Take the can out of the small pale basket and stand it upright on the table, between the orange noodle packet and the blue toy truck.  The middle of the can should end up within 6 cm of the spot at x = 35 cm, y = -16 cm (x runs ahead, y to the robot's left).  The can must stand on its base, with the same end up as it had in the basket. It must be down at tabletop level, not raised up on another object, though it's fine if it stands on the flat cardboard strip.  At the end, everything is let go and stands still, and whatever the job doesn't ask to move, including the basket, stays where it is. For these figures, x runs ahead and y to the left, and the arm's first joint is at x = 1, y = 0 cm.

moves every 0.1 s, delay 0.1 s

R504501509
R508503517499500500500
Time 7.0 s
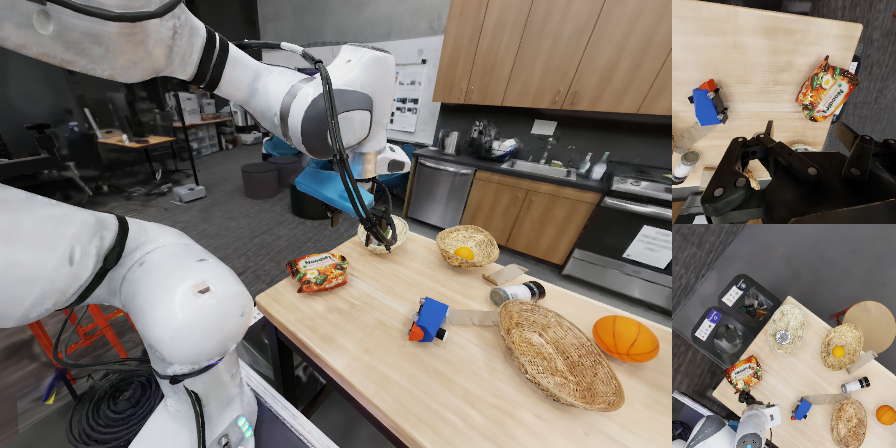C528 R511575369499598521422486561088e425490274

R518506537497500500500
R527507555495500500500
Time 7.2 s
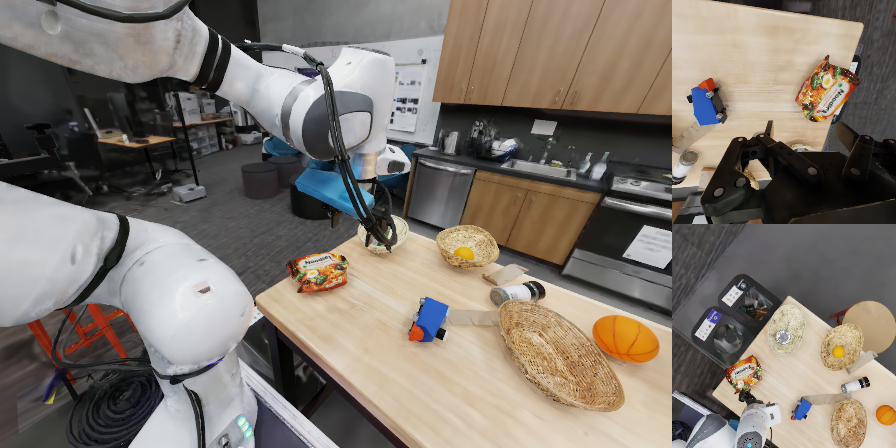C528 R511576371499598521421487560088e428488276

R535509573492500500500
R540512583490500501500
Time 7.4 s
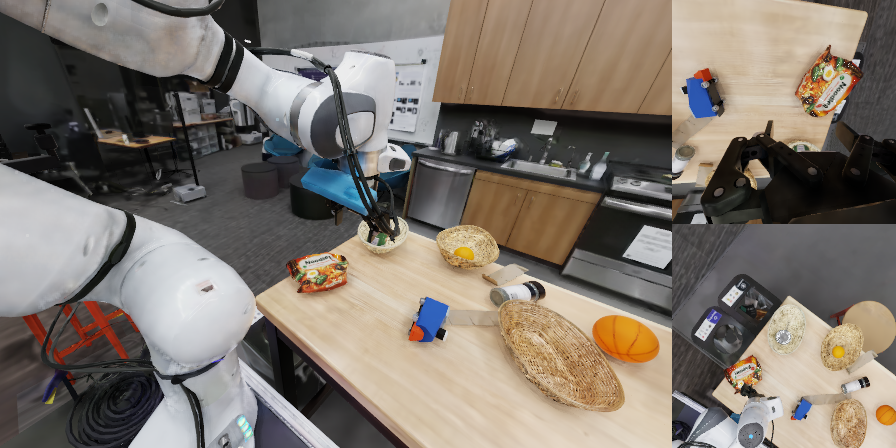C528 R514576376500598519421488560088e432485280

R544516589489501501500
R546518592488501501500
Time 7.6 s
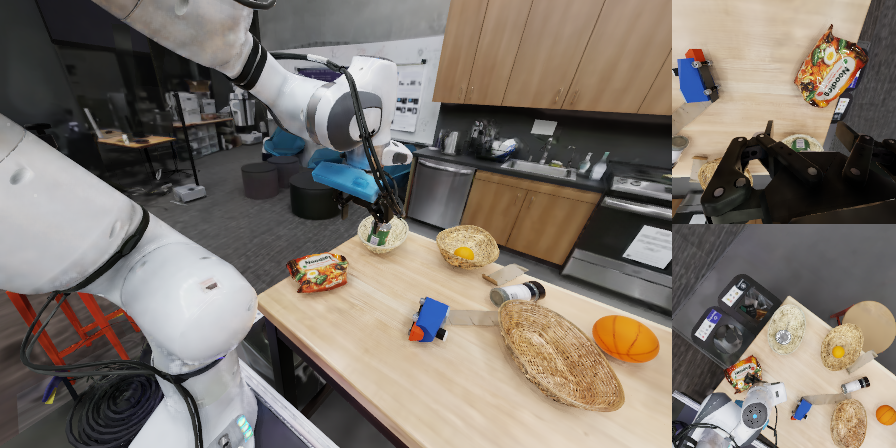C528 R518577386501599515420491560088e440480291

R547519590489501501500
R546519588490501501500
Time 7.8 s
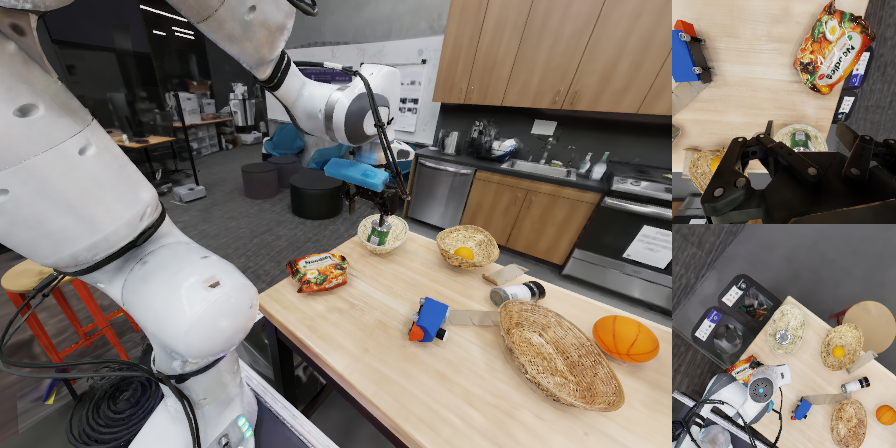C528 R524580398501600510420495560088e450477305

R541518576491501501500
R535515566492501501500
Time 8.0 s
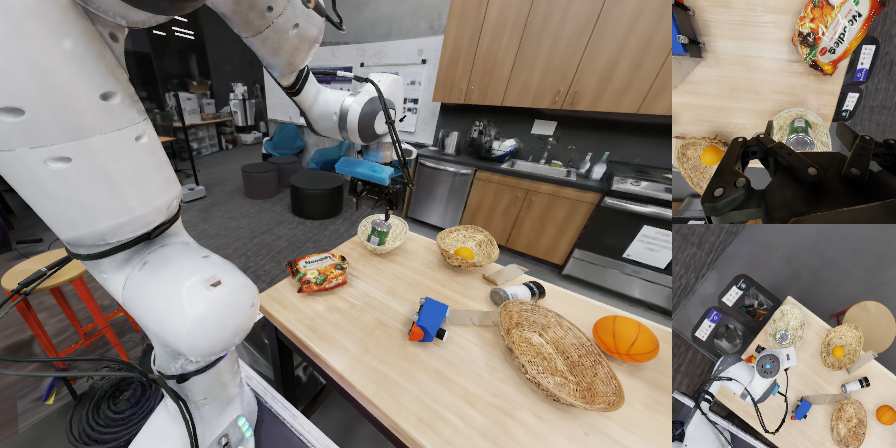C528 R529583410501600506420497560088e458477318

R527511550494501501500
R522506538496501501500
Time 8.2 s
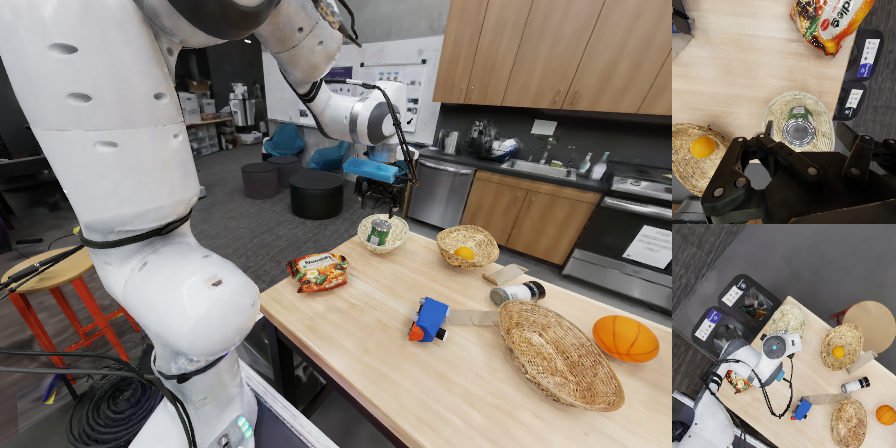C528 R534586420501600503420499560088e464480328

R514501522497501501500
R508497512497501501500
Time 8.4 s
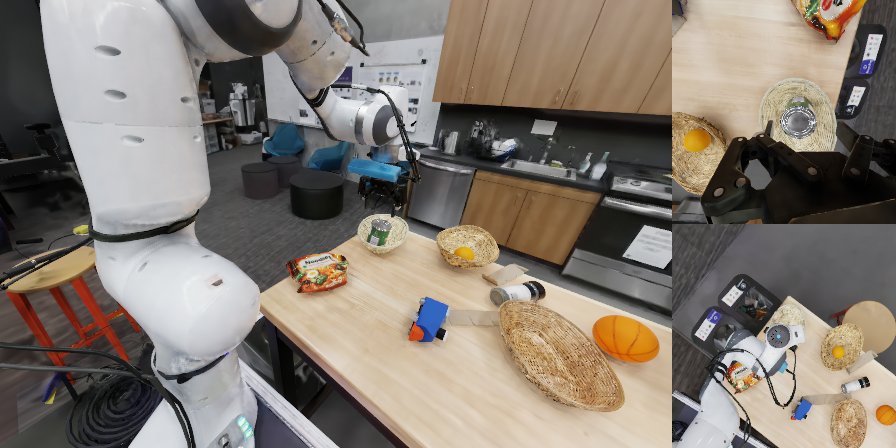C528 R537588425501600502420499560088e467482334

R503495506
R501495503
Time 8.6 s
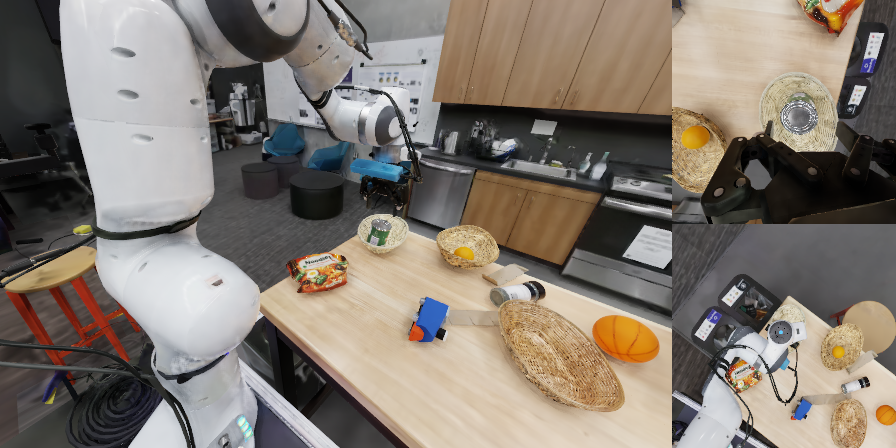C528 R538588427500600501420500560088e468483336

R501495502
R500496502
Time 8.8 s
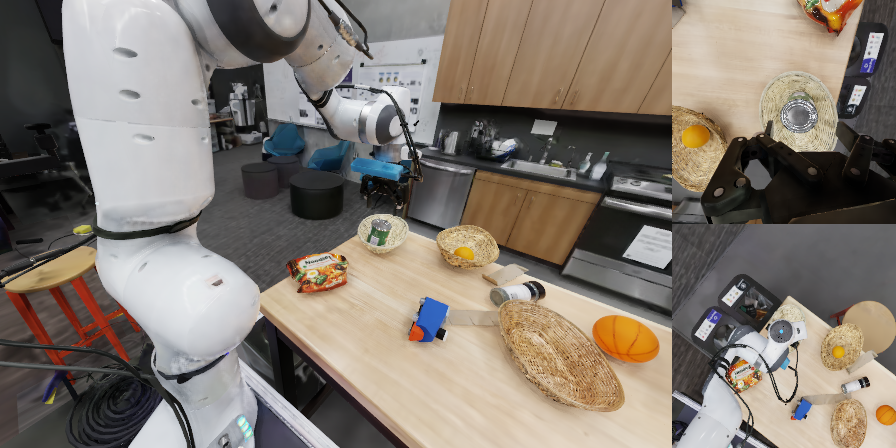C528 R538588427500600501420500560088e468483336

R501498502
hold
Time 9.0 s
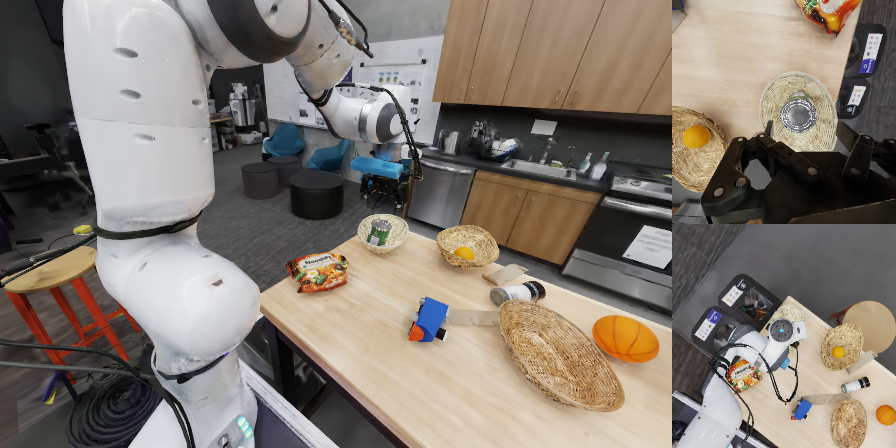C528 R538587427500600500420500561088e469483336

hold
hold
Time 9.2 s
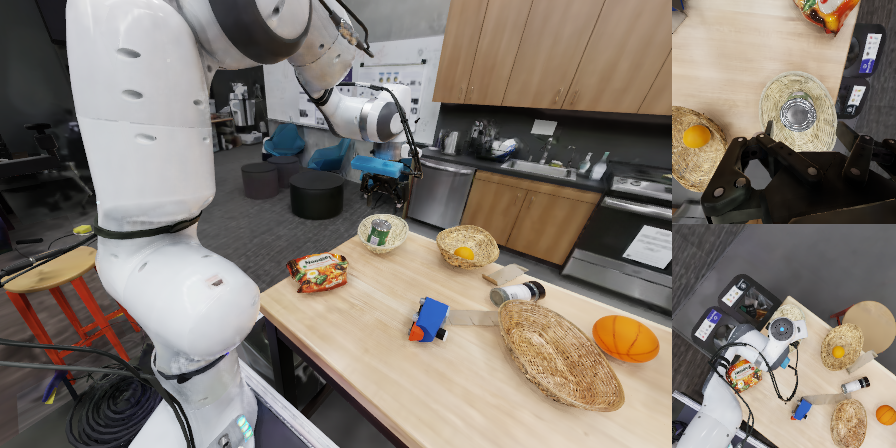C528 R538587427500600500421500561088e469483337

hold
hold
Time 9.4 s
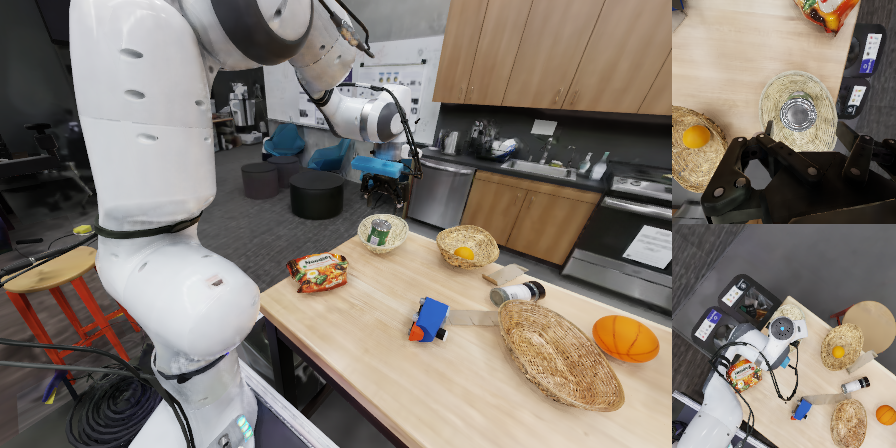C528 R539587427500600500421500561088e469483337

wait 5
R501507499502500502500
R502515499504500505500
R502528500508501510500
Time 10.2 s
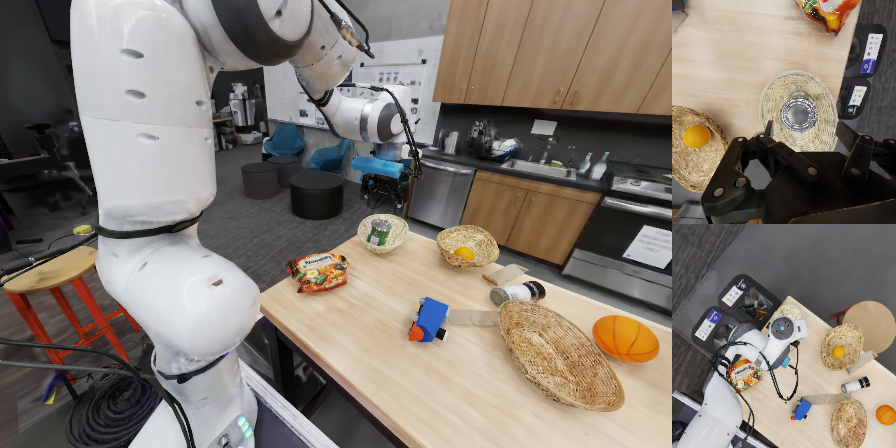C528 R539587427499600499421500561088e469483338

R503536501511500513500
R505534501510500511500
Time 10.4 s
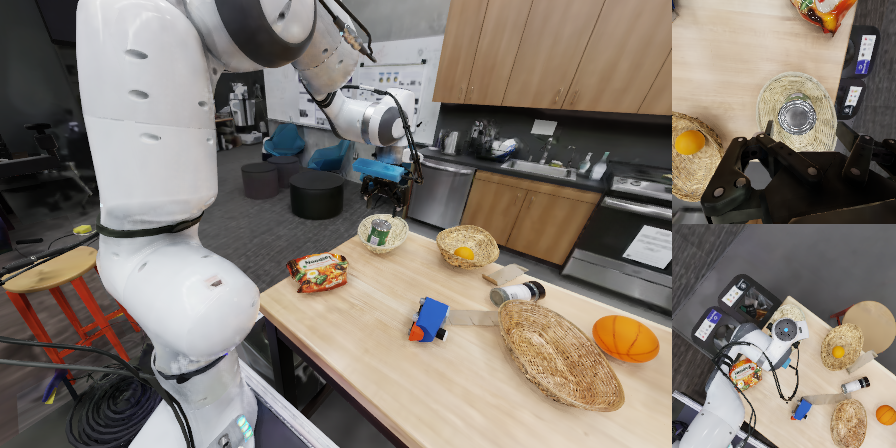C528 R538590427494600502422494562088e470484338

R505532502508499506500
R502527504507499503500
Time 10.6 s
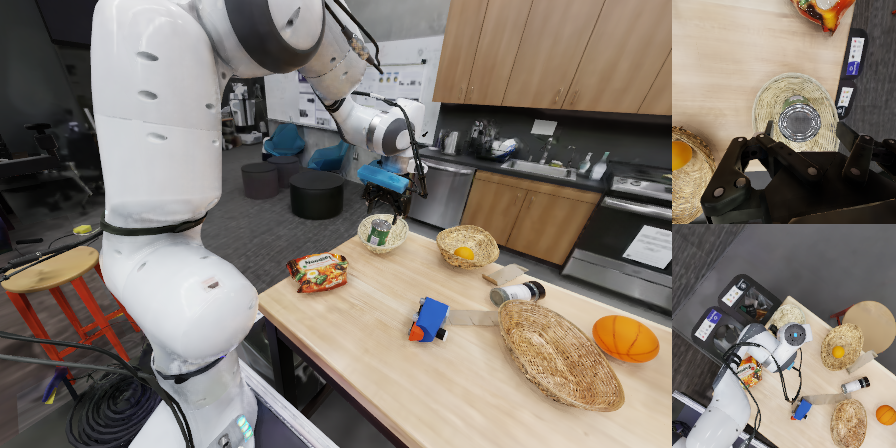C528 R539595427488599505422487562088e473485340

R499523506506499501500
R499517505505499500500
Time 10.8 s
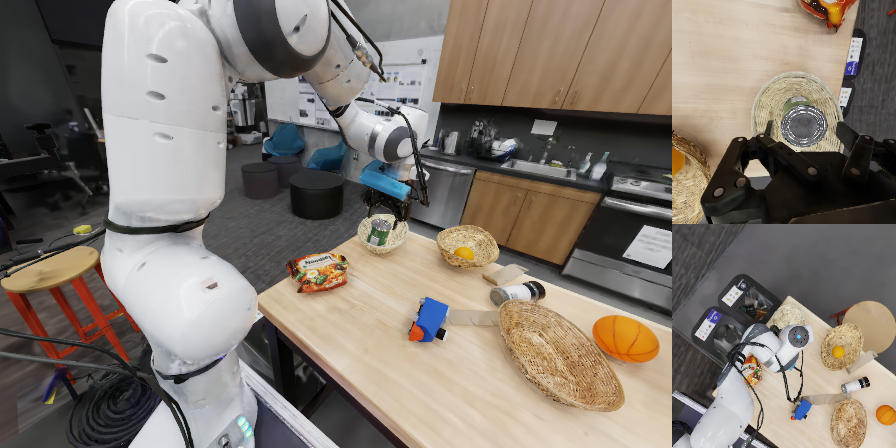C528 R539599427486599506423485561088e474486341

R499515504505500500500
R500513503505500499500
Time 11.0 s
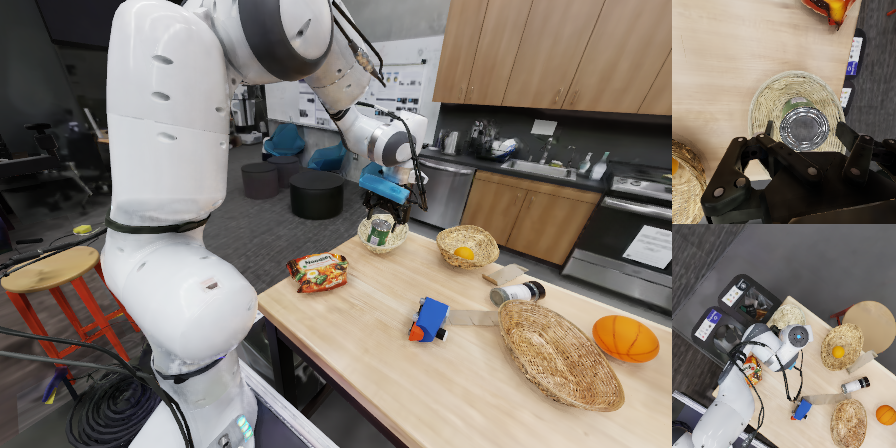C528 R538601428486599506422485561088e475487342

R500513502505500499500
R500514502505499499500
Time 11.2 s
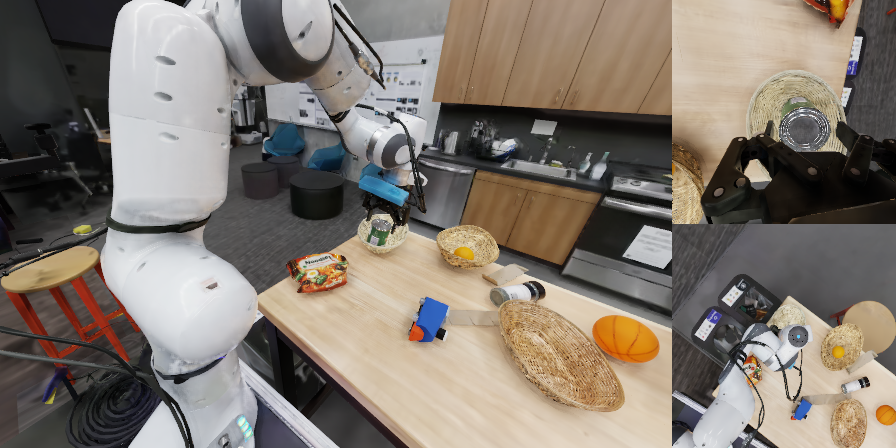C528 R538602428486599507423485561088e475487343

R499514502504499500500
R500514502504499500500
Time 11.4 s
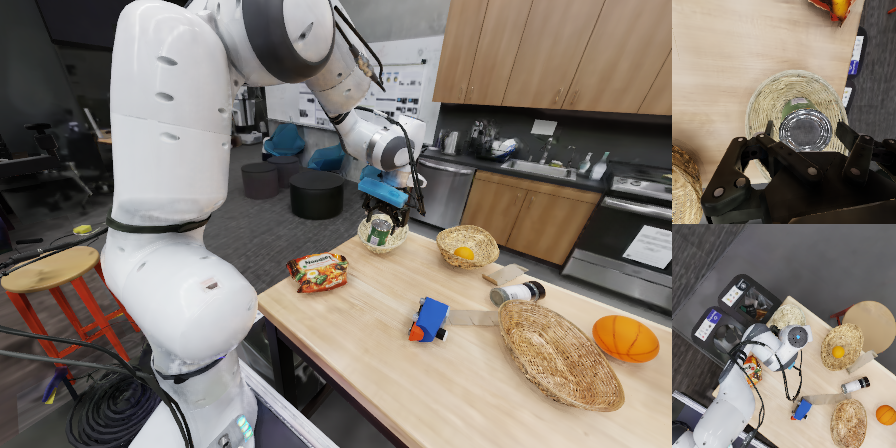C528 R538604428486599507423484561088e475487343

R500511502504500499500
R501508502505500499500
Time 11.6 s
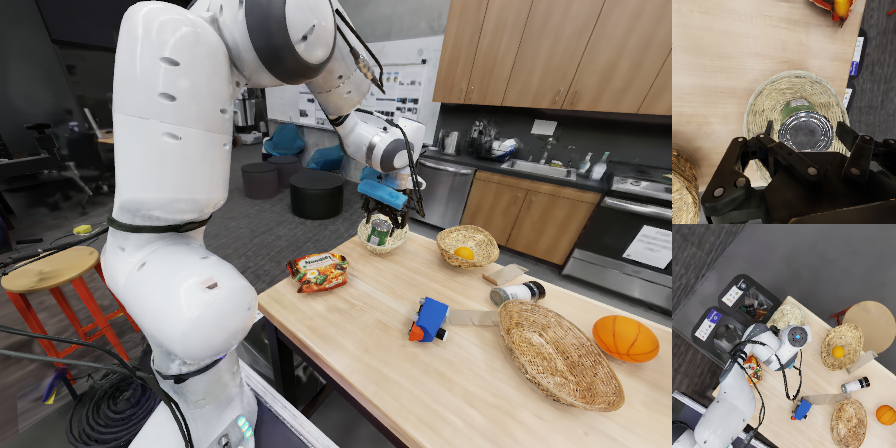C528 R538605428485599506422484561088e475488344

R501506502505500499500
R501504502504500499500
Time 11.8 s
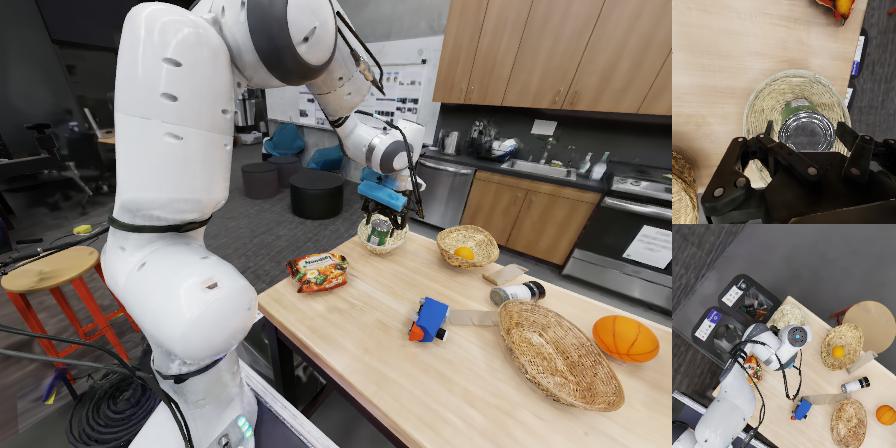C528 R538606428485599507422484561088e476488344

R501504501504500499460
R501504501504500499460
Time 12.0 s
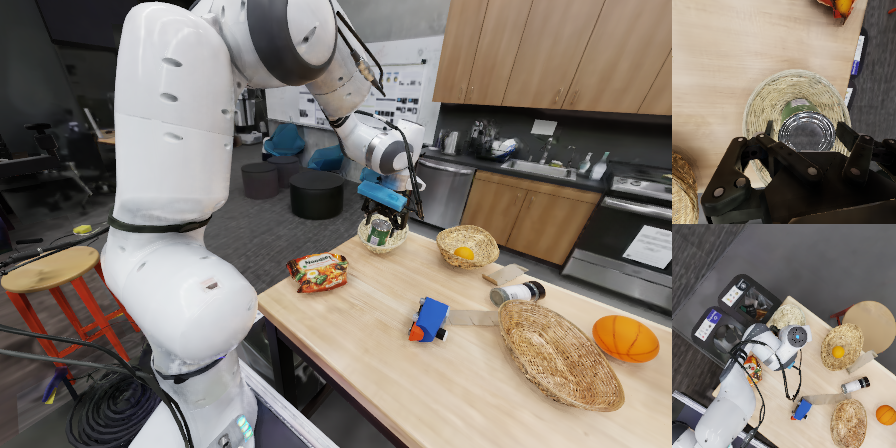C528 R538606429486599507423484561087e476488344

R500503500504499500460
R500502499502499500460
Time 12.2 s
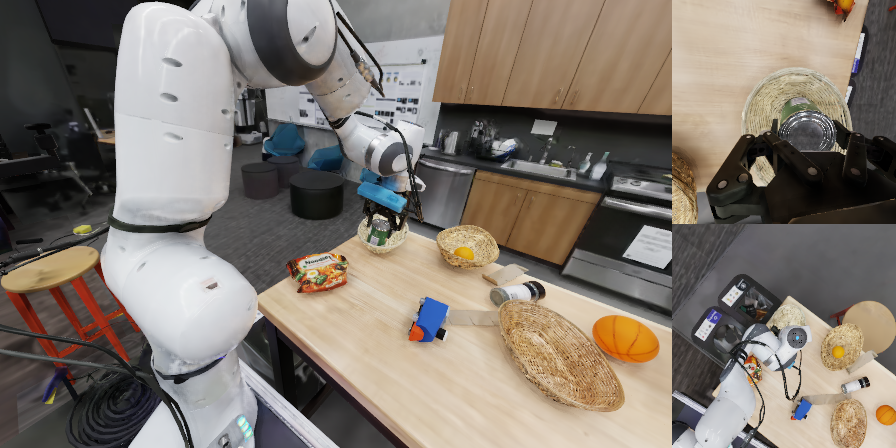C528 R538607429486599509422483561068e476488344

R500500499501500500460
R500500499501500500460
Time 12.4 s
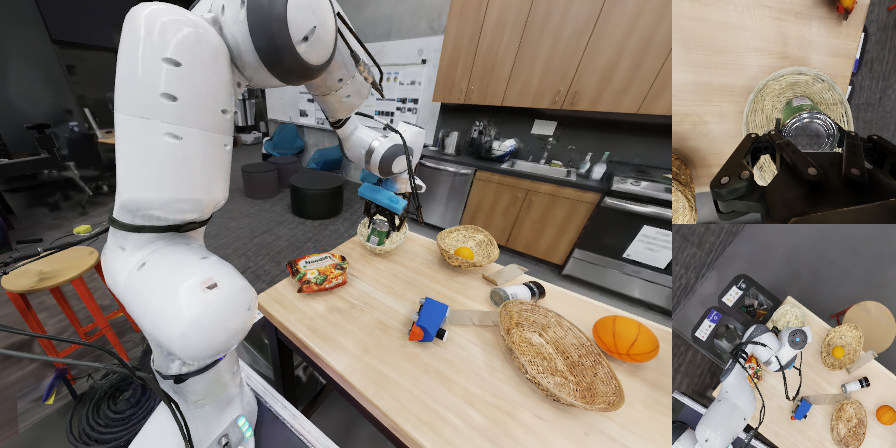C528 R538607429486598510422483560068e476488344

R500500499501500500460
hold
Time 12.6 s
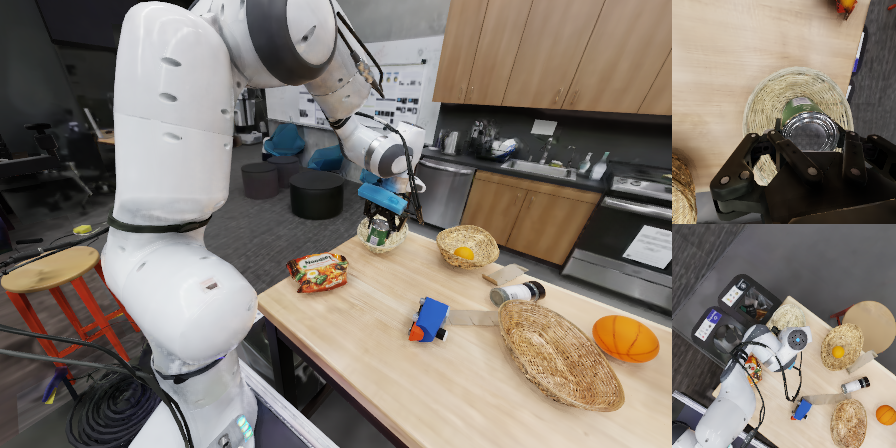C528 R538607429486598510422482560068e476488344

hold
hold
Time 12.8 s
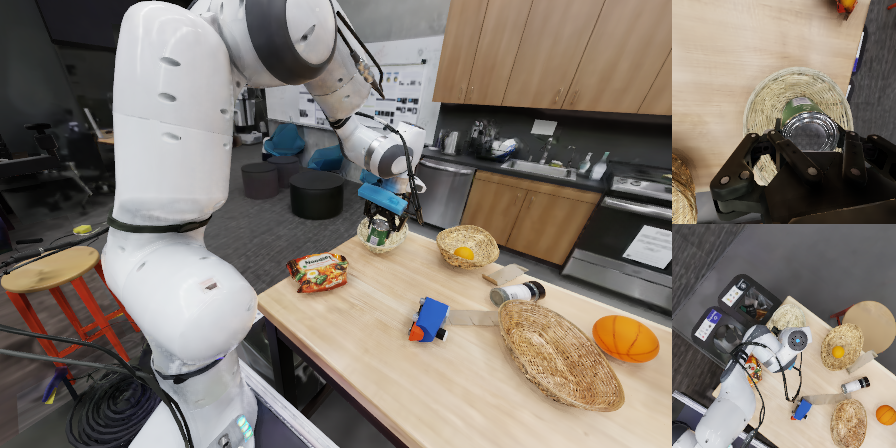C528 R538607429486598511422482560068e476488343

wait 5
R500492499499500499490
R500484499
R500469499494500493490
R501454498490500488490
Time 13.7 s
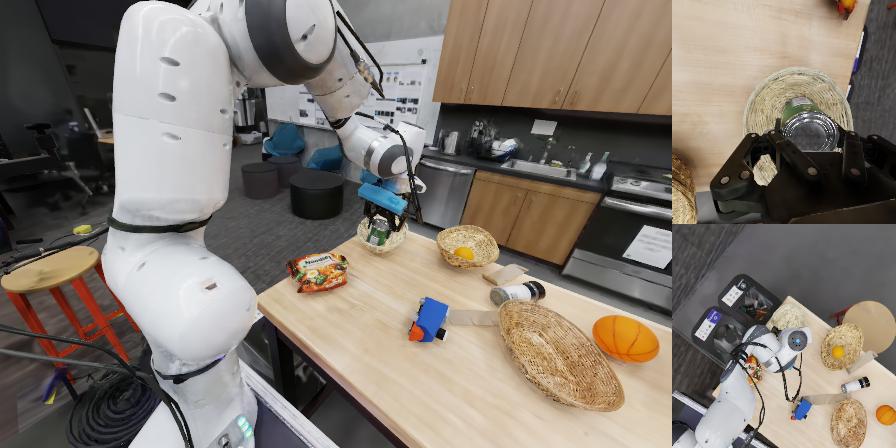C528 R538607429486599511422483560068e475488343

R499449499490501487490
R497448500491502489490
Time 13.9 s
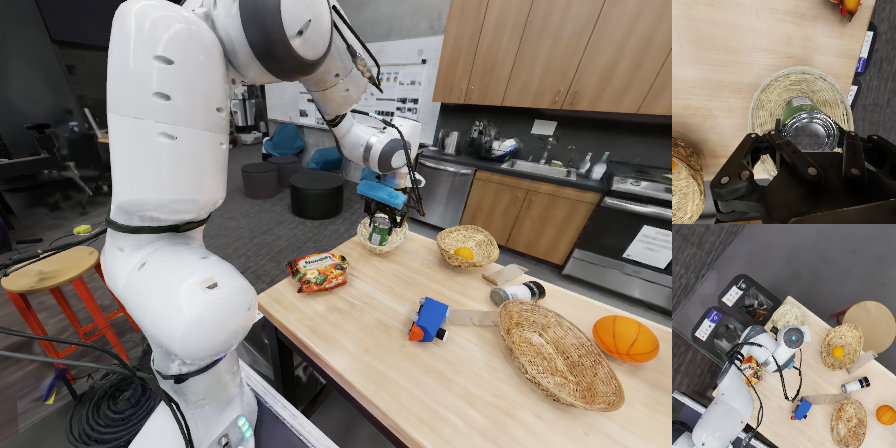C528 R539603428492599507420490560068e474486342

R498461499493502494490
R502474497495503497490
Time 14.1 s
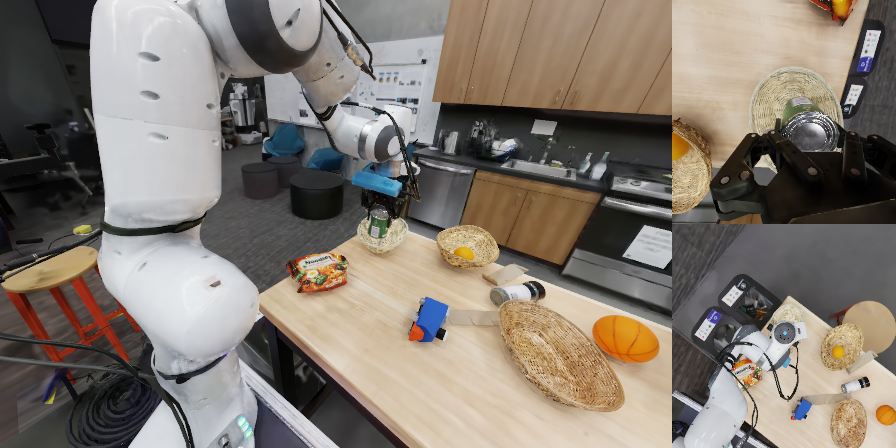C528 R537595429498600504420496559068e471485339

R505484496496503498490
R506489497496503498490
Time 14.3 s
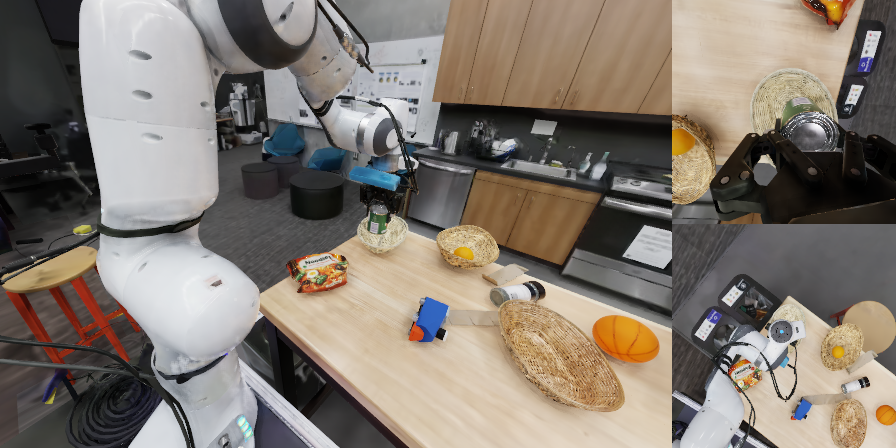C528 R537594429499600504420497560068e470484339

R505489497496502499490
R504489498496502499490
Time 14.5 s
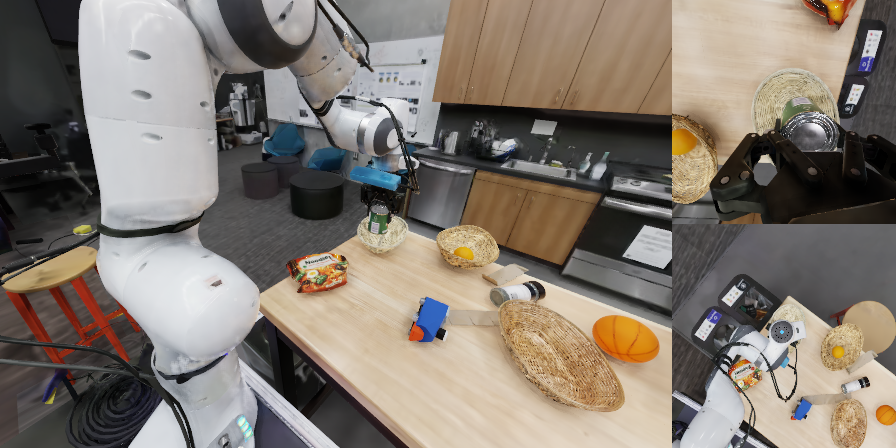C528 R537594429499600503420497560068e470484339

R503490500497502499490
R502492501
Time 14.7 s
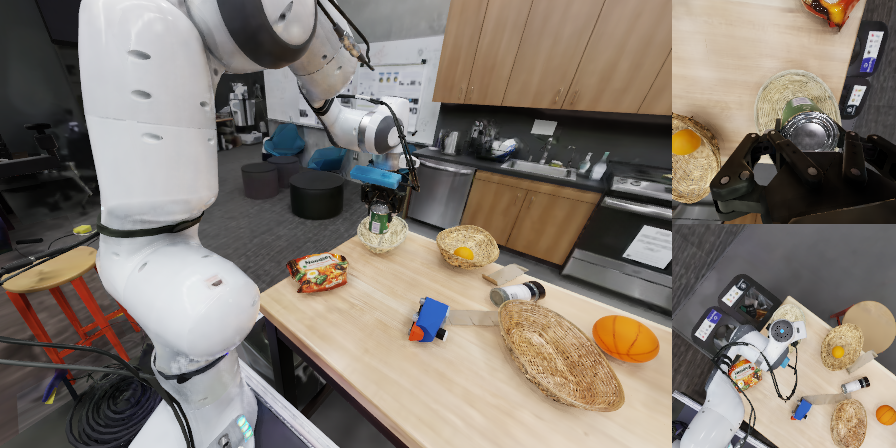C528 R538593428499600501420499561068e470484339

R501496501
hold
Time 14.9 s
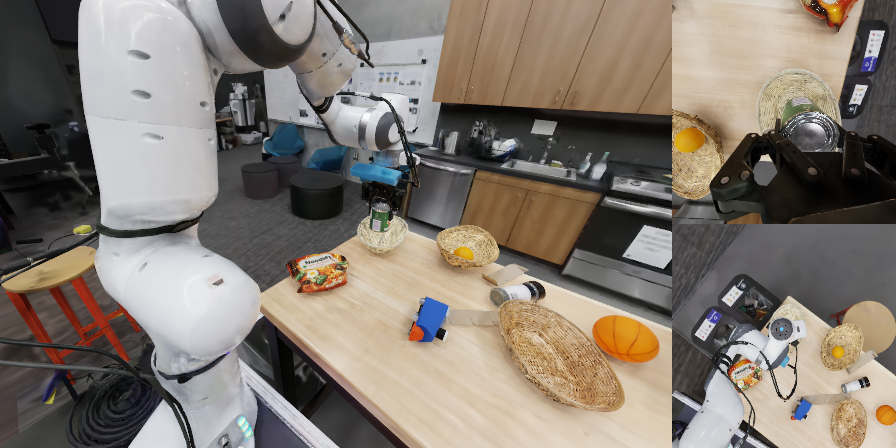C528 R538591429500600500421500561068e470484339

hold
hold
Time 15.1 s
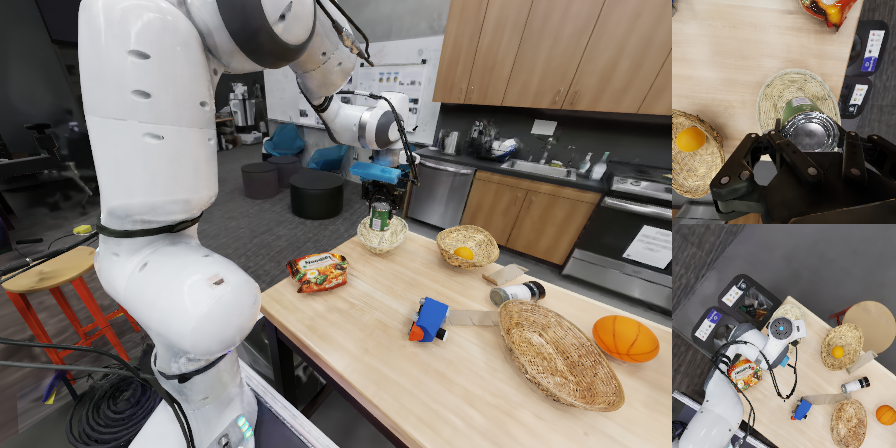C528 R538591428500600500421500562068e470484339

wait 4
R499500492
R498499483
R495496463
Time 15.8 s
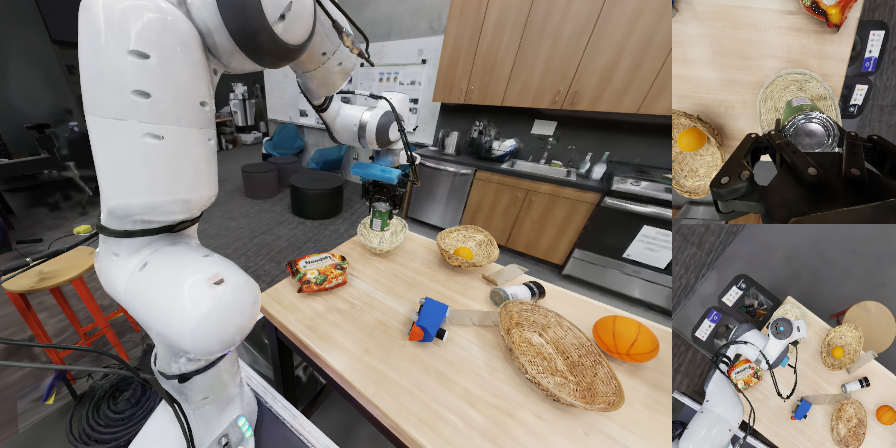C528 R539591428500600500421500562068e470484339

R492493444
R488491427
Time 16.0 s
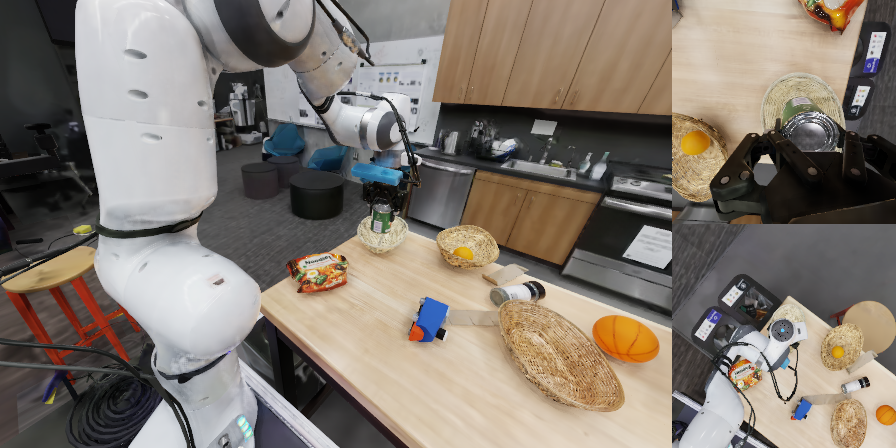C528 R539592424500600499422501562068e469483337

R485489417
R483490412503498500490
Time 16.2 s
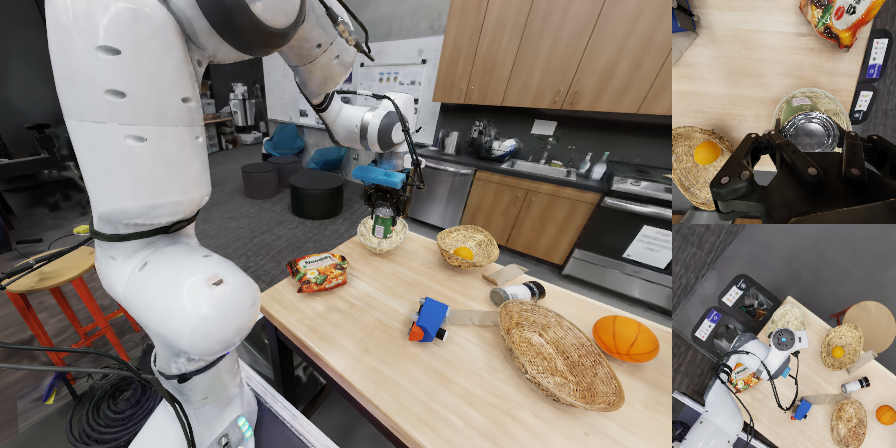C528 R539591415499600497422501563068e467481332

R481493411503497499490
R480495413504497499490
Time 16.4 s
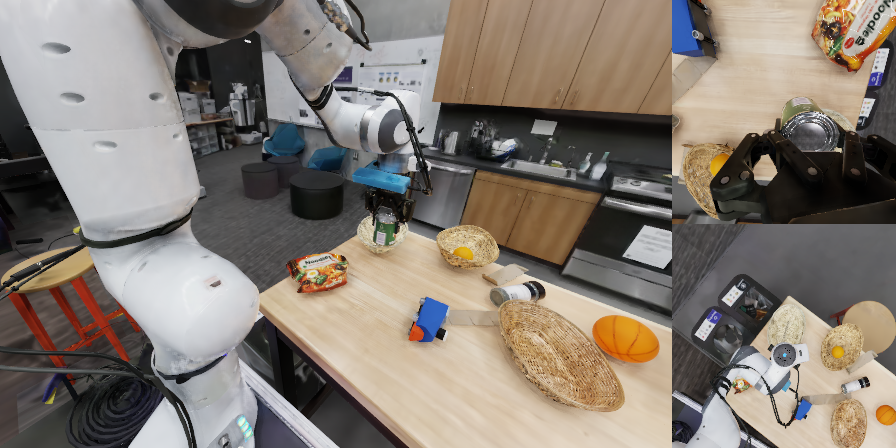C528 R538590402498600496422501563068e463479324

R480497415504497498490
R481504419505497498490
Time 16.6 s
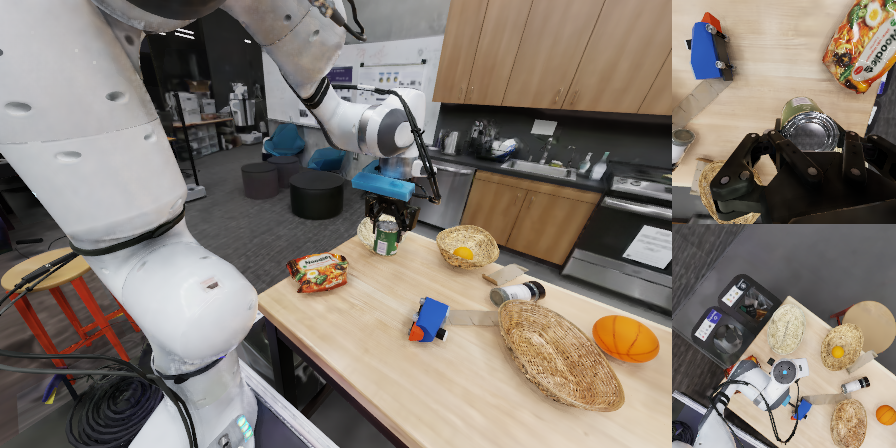C528 R536589389498600496422501563068e458477315

R482510421505497497490
R484524437505498497490
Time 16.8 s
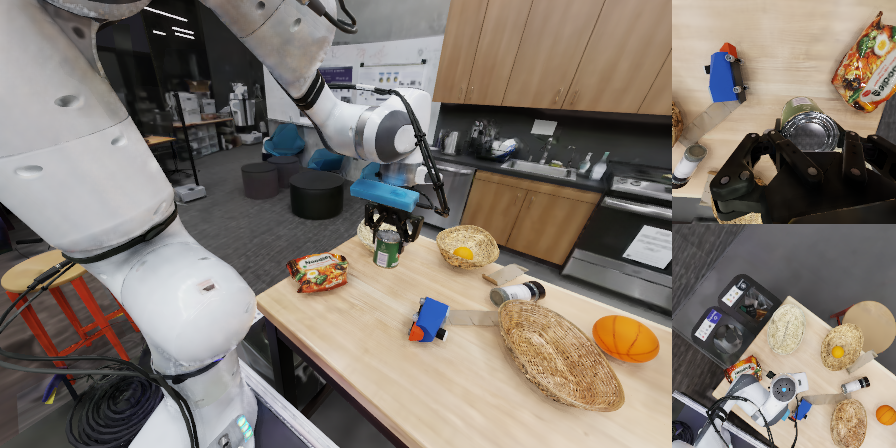C528 R534590377497600495422501563068e453477307

R487536452505498497490
R490540472505497497490
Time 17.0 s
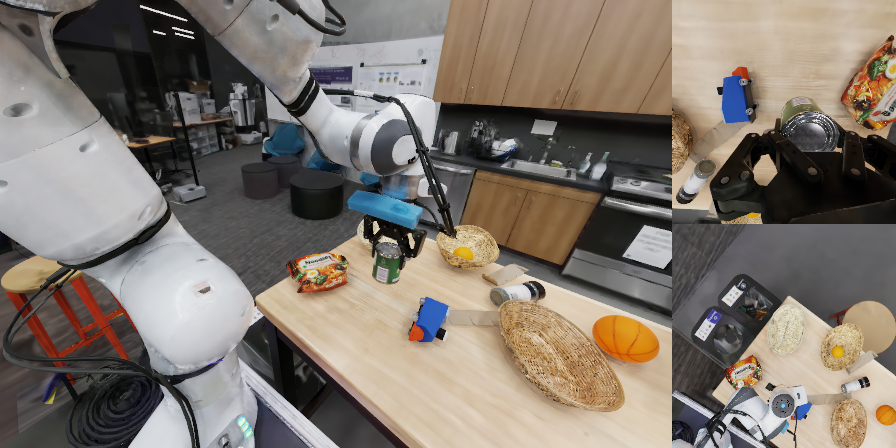C528 R533593366497600496422500563068e450477302

R493541485504497497490
R497532494503497497490
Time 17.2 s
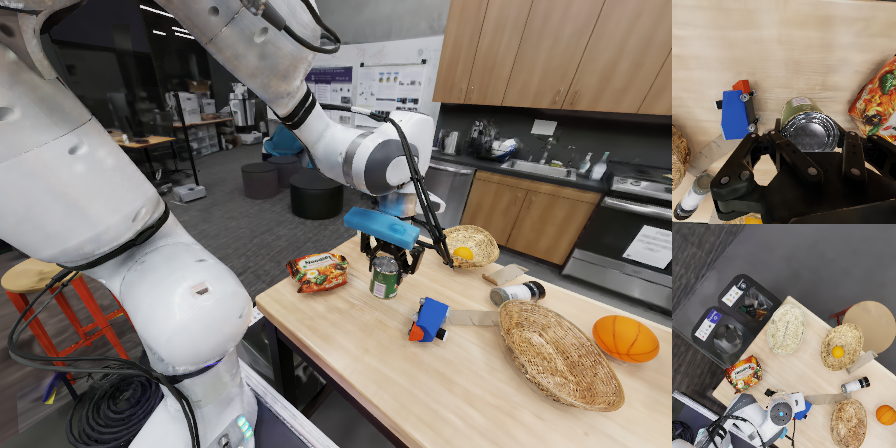C528 R531599362497600497422500563068e449477300

R501526498503498497490
R504520500502498497490
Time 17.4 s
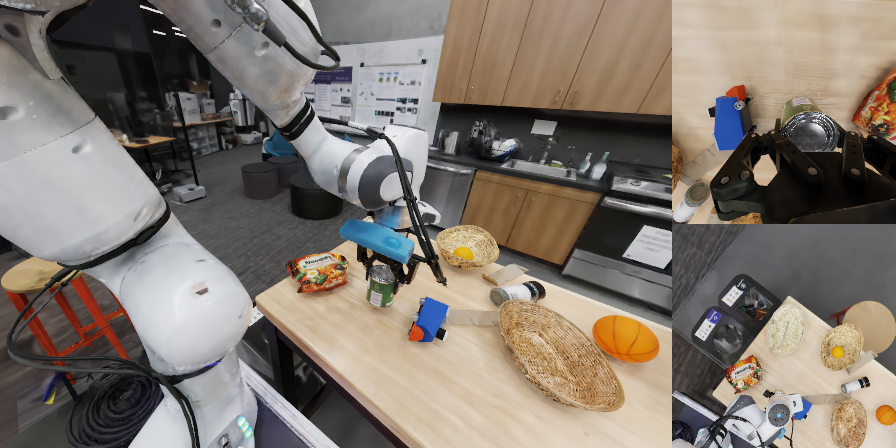C528 R529605361498600498422500562068e450477301

R505516500502498497490
R505514500503498497490
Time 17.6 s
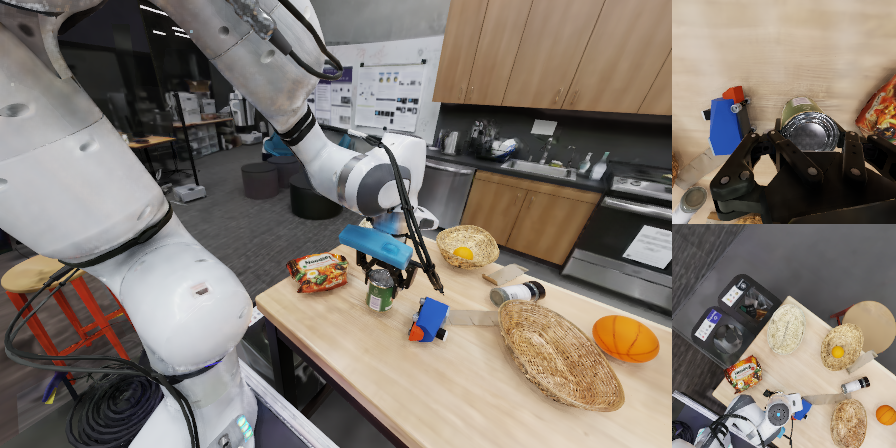C528 R529607361498600498422500562068e451477302

R504512500503498498490
R503510500503498498490
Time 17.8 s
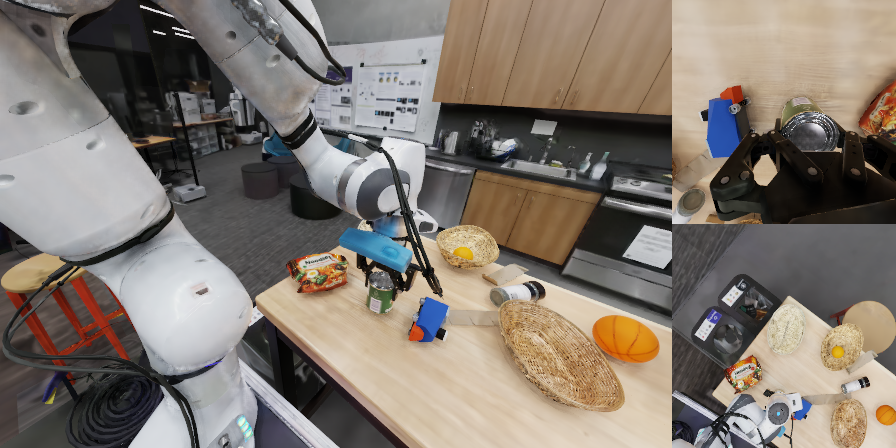C528 R530609361498600497422500562068e452477304

R503508500503499498490
R503506501503499498490
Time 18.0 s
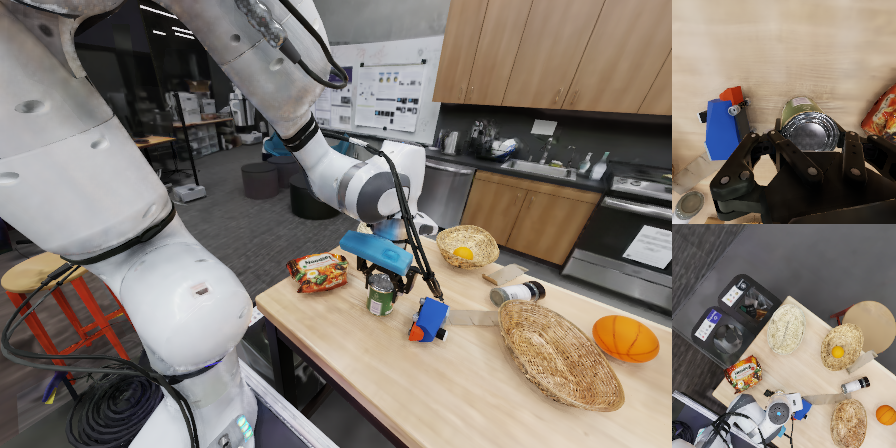C528 R530610360498600497422500562068e453477304

R502504501503499498490
R502503501503499498490
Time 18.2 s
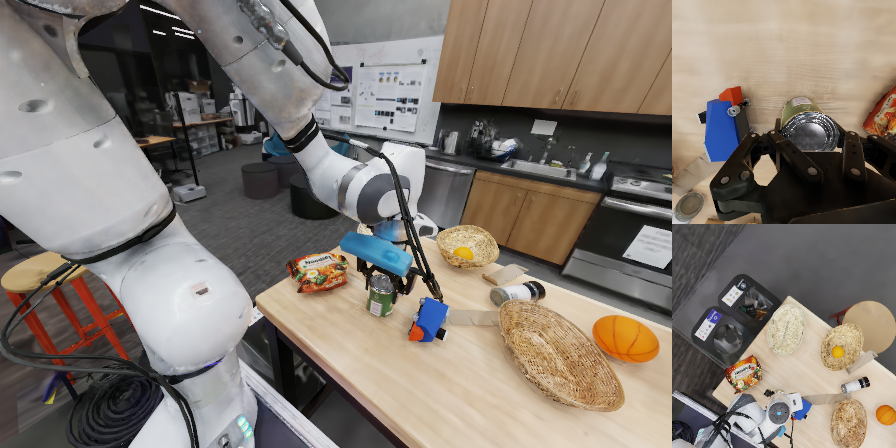C528 R530610360498600497422500562068e453477305

R502503502503499498490
R502502502503499498490
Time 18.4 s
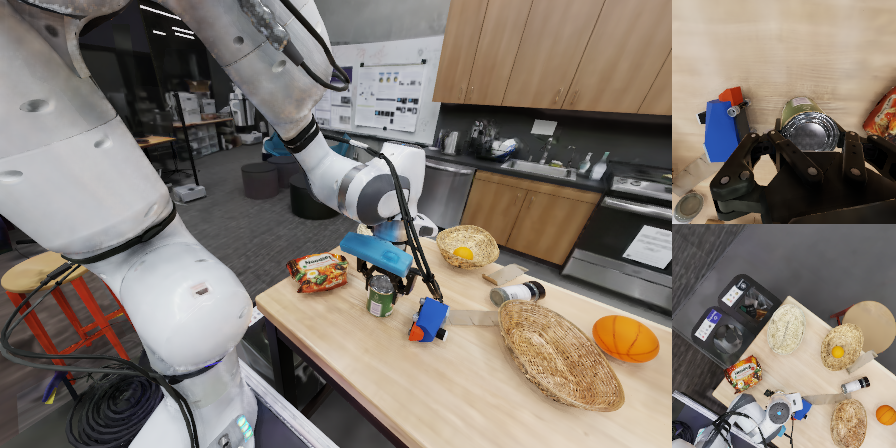C528 R530610360498600497422500562068e453477305

R501502501503499498490
R500502500
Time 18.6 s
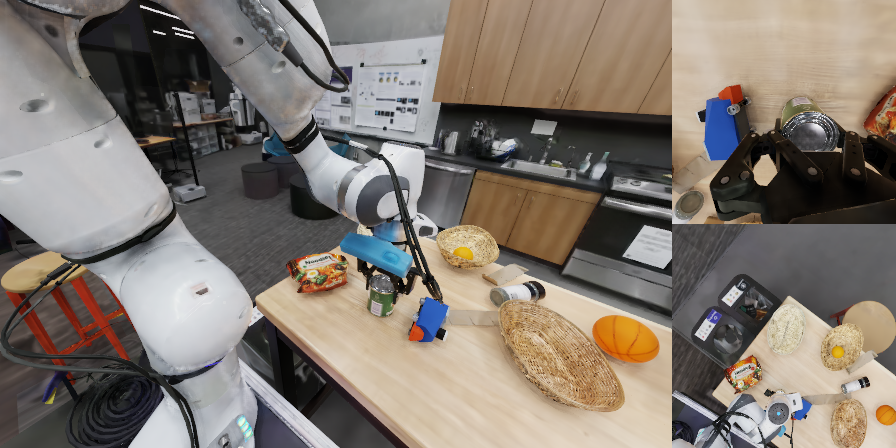C528 R530610361499600498421501562068e453477305

R500502499
R499502499
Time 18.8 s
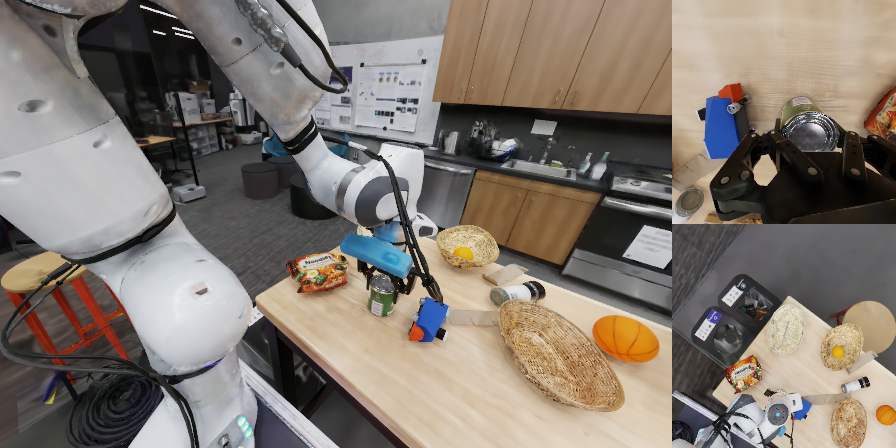C528 R531611361500600499421501561068e453477305

R499502499
R499502499
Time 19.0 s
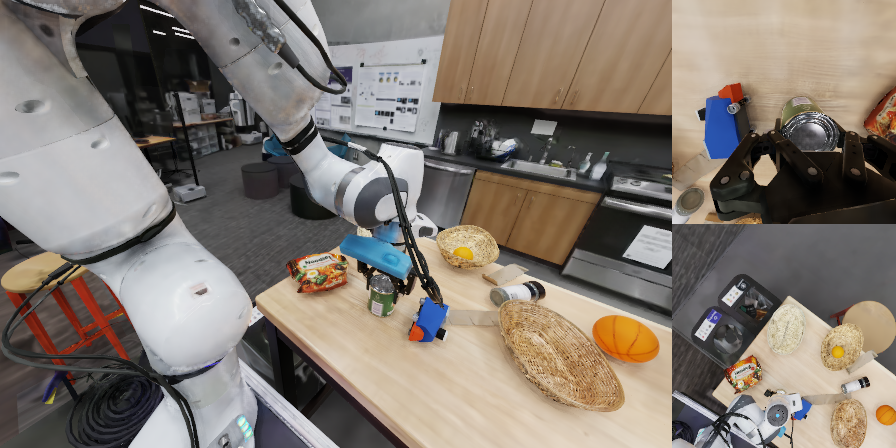C528 R531611361500600500421500561068e453477304

R499502499
R499502499
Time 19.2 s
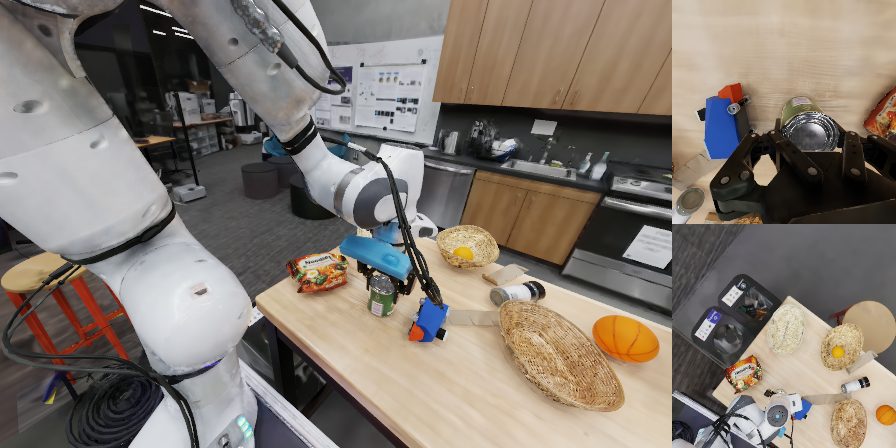C528 R531611361500600500421500561068e453477304

R499502500
hold
R499502500499500501520
